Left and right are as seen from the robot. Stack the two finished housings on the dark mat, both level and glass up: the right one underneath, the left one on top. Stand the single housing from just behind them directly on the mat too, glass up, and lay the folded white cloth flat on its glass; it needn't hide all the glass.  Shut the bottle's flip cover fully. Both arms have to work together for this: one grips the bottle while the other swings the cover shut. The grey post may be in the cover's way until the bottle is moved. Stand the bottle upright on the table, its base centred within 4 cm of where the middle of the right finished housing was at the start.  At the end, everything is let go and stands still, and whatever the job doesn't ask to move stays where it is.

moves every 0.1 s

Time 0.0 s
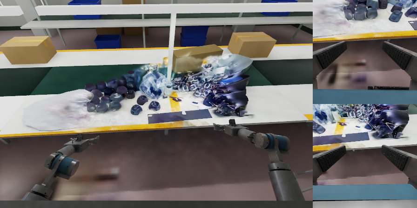C544 R601689395501568574600499499093e604639251 L397703382499568573600502500092e394642237 E500545

R488506497498499502500e498500501
R456520487493498506500e491501505 L499501499
R418536472486495510500e484501510 L499501499
R390545453479493511500e478500514
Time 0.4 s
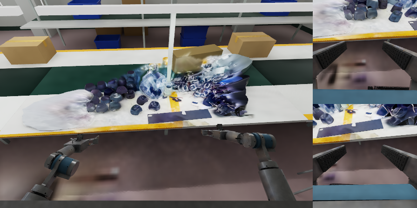C544 R582698388492576565600508503093e601640253 L397703382499568573600502500092e394642237 E500545

R380546434474493509500e474499518
R387542417472493504500e472497519
R405535407473493499500e471496518
R431526406475494493500e473495517
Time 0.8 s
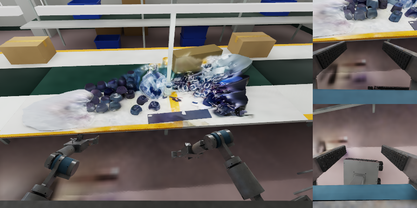C544 R532719348483596522598516506093e589638262 L397703382498568573600502500092e394642237 E500545

R458518414479496489500e475494516
R478510430484498487500e479494513
R492504451490499488500e484495511
R498501473495499493500e491497505
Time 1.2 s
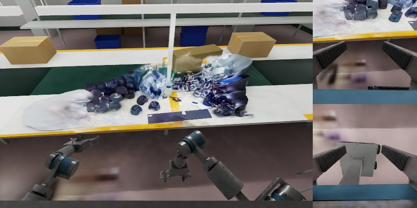C544 R523723320498600500600502507093e581636267 L397703382498568573600502500092e394642237 E500545

R499500491e496499501
hold
hold
hold
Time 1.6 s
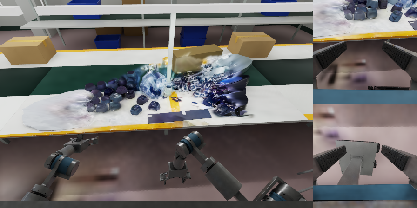C544 R523723319500600499600501507093e580636268 L397703382498568573600502500092e394642237 E500545

hold
hold
L508505501498502500500e500500505
L529518503493506499500e502500519
L555530505488512499500e504498537
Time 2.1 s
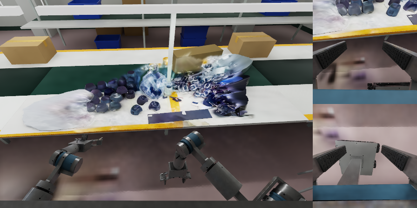C544 R523723319500600499600500507093e580636268 L406709382504574568600502493092e394641244 E500545

L574536502483518501500e505494553
L580535495479523504500e506488565
L572527486477526507500e508480571
L553517479477527509500e508473570
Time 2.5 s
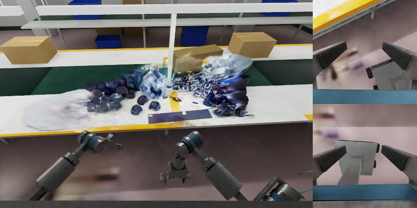C544 R523723319500600499600500507093e580636268 L438724376516592536590501457092e397635270 E500545

L530507475478526512500e508467566
L508498475480523513500e508465558
L492489480483519512500e507466548
L485486486488513510500e505472534
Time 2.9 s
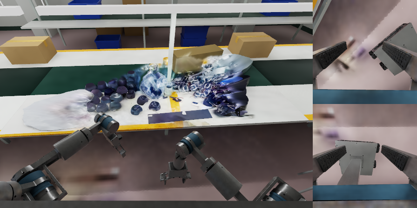C544 R523723319500600499600500507093e580636268 L440723366505600505571500430092e401622293 E500545

L488489493493507507500e503482520
L496495498497502502500e502492508
hold
hold
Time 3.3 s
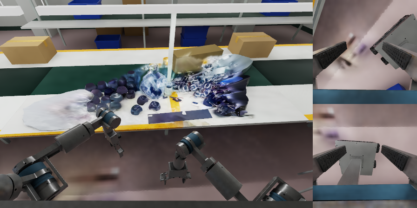C544 R523723319500600499600500507093e580636268 L438721365501600500568500427092e401618297 E500545

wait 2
B505498500
B510497500
B514495501
B517494501
B518493501
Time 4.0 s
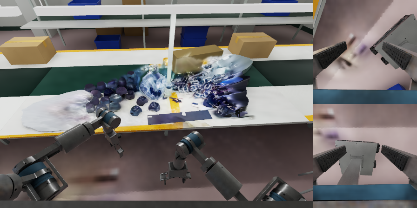C544 R523723320500600499600500507093e580636268 L438721366501600500568500427092e401618298 E500545

B518493501
B518494501
B518494501
B518494501
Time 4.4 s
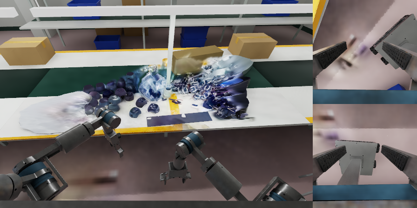C544 R525723320500600499600500507093e582636269 L439720365501600500569500427092e403618297 E500545

B518493501
B518493501
B518493502
B517494502
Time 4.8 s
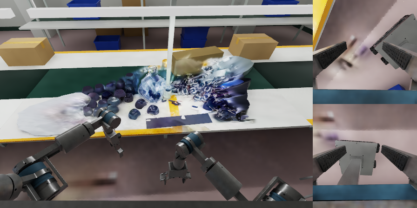C545 R523721319500600499600500507093e580634268 L438718364501600500569500428092e401616296 E500545

B517494502
B517494501
B518493501
B518493501
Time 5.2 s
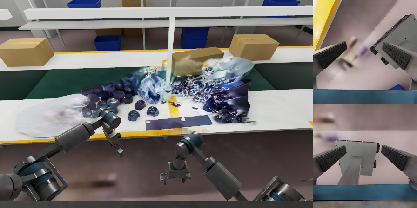C545 R527724326500600499600500508093e584637275 L441722370501600500569500428092e405619302 E500545

B518493502
B518493502
B518493502
B518494502
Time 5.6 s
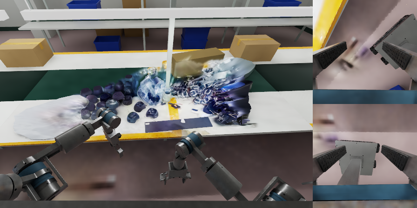C545 R525724320500600499600500508093e582637269 L440722365501600500569500428092e403619297 E500545

B518494501
B518494501
B518493501
B518493501
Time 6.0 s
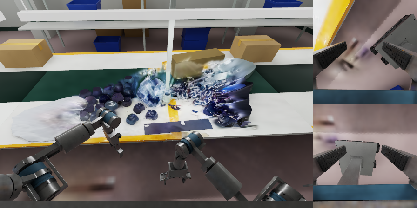C544 R525723321500600499600500507093e582636269 L440721366501600500569500427092e403618298 E500545

B518493502
B518493502
B518494502
B517494502
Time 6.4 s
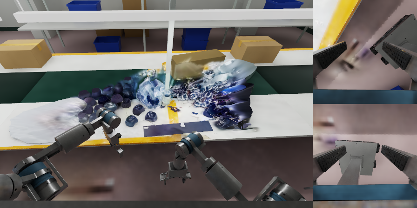C545 R523723317500600499600500508093e581636266 L438721362501600500569500428092e402618294 E500545

B517494501
B517493501
B518493501
B518493501
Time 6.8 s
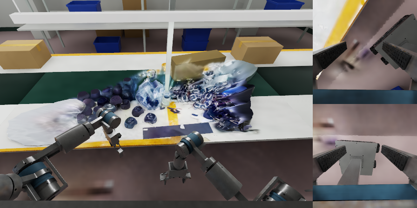C545 R524724319500600499600500508093e582637268 L439722364501600500569500428092e402619296 E500545

B518493502
B518494502
B518494502
B518494501
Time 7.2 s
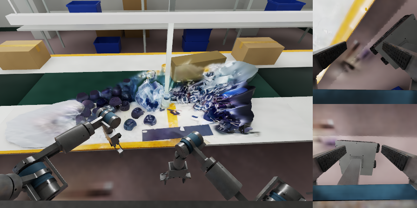C545 R525723321500600499600500507093e582636270 L439721366501600500569500427092e403618298 E500545

B518493501
B518493501
B518493502
B518493502
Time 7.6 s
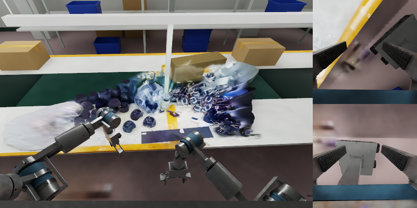C544 R527724318500600499600500509093e585637267 L441722361501600500570500428092e405619293 E500545

B517494502
B517494501
B517494501
B518493501
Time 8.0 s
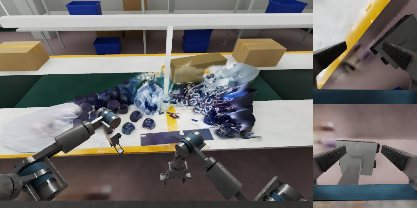C544 R529721317500600499600500508093e586634266 L443718361501600500569500428092e407616293 E500545

B518493502
B518493502
B518493502
B518493501
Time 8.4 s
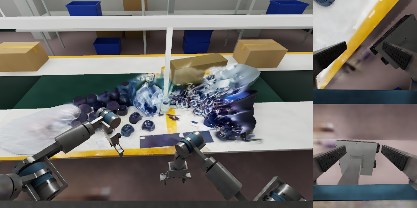C545 R527717322500600499600500507093e584630271 L441715368501600500569500427092e405612300 E500545

B518494501
B518494501
B517494502
B517493502
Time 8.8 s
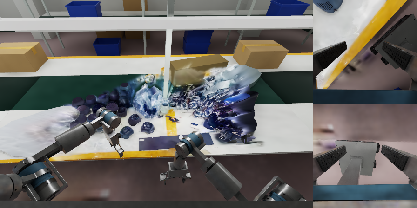C545 R525722319500600499600500507093e582635268 L439720364501600500569500428092e403617296 E500545

B517493502
B518493501
B518493501
B518494502
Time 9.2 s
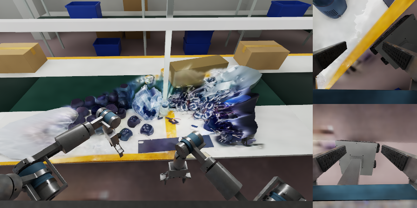C544 R525722319500600499600500507093e582635268 L440720364501600500569500427092e403617296 E500545

B518494502
B518494501
B518493501
B518493502
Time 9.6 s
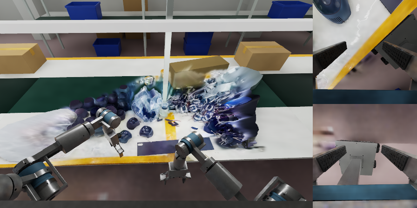C544 R522720321500600499600500507093e579633269 L437718366501600500569500427092e400615298 E500545

B518493502
B518493501
B518493501
B518494501
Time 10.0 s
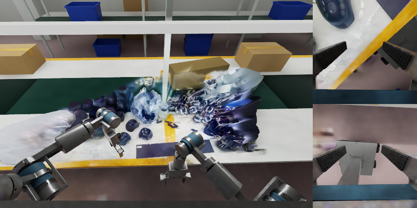C544 R524721319500600499600500507093e581634267 L439719364501600500569500427092e402616296 E500545

B517494502
B517494502
B517493502
B518493501
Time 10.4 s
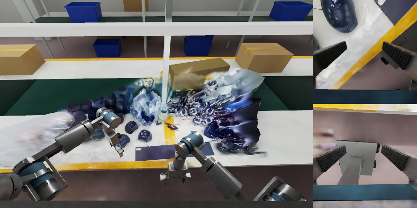C545 R525725321500600499600500507093e583638269 L440723366501600500569500428092e403620298 E500545

B518493501
B518493501
B518494502
B518494502
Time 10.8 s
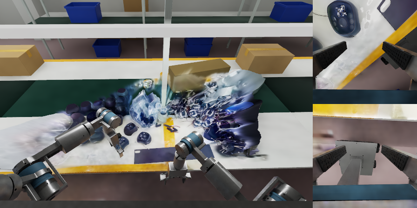C545 R526722317500600499600500507093e582635266 L440720363501600500569500427092e404617295 E500545

B518494502
B518493502
B518493501
B518493501
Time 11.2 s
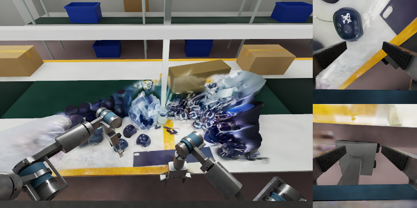C545 R526723318500600499600500508093e583637267 L440721363501600500569500428092e404619295 E500545

B518493501
B518493502
B517494502
B517494502
